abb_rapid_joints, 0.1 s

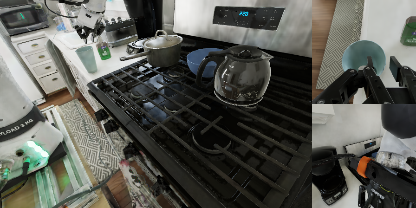R joints 19 -2 12 -143 68 134 67, 360 363 168, -15 69 -71, 99 8 -13, 33. Camera 130 -511 367, 43 66 -62, 78 -62 -13
MoveAbsJ [19.1,-2.5,12.3,-143.4,68.3,134.1,67.1], vmax, fine, tool0;
g_MoveTo 32.6;

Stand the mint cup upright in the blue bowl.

MoveAbsJ [19.1,-2.1,12.4,-143.7,69.5,135.7,66.4], vmax, fine, tool0;
g_MoveTo 32.3;
